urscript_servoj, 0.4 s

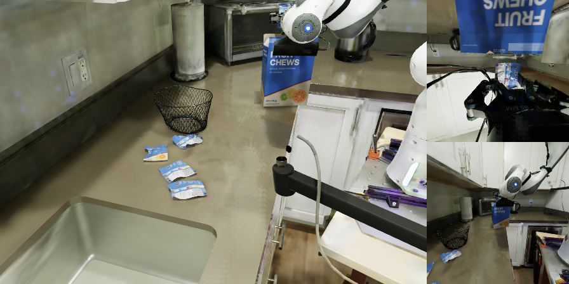R joints -23 -17 23 -152 -107 122 143, 502 -187 316, 52 -84 -11, 85 53 -1, 56. Camera 5 924 540, 50 -69 -52, -81 -59 0
servoj([-0.4024, -0.2986, 0.3950, -2.6579, -1.8671, 2.1208, 2.4943])
rq_move(92)

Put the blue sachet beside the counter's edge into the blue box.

servoj([-0.4126, -0.2759, 0.3963, -2.6373, -1.8825, 2.1125, 2.5065])
rq_move(208)
